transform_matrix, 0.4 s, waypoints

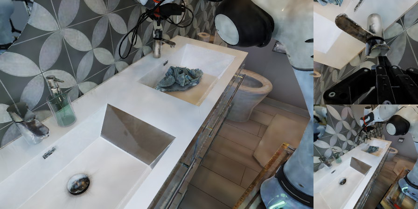R 805 -144 210, 41 -29 -87, 59 81 0, 0. Camera 61 493 518, 58 -49 -65, -64 -77 1
matrix: -0.701 0.586 0.407 0.805 0.508 0.811 -0.291 -0.144 -0.500 0.003 -0.866 0.210; gripper: 0.000

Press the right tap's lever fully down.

matrix: -0.701 0.587 0.405 0.806 0.508 0.809 -0.294 -0.145 -0.501 0.000 -0.866 0.210
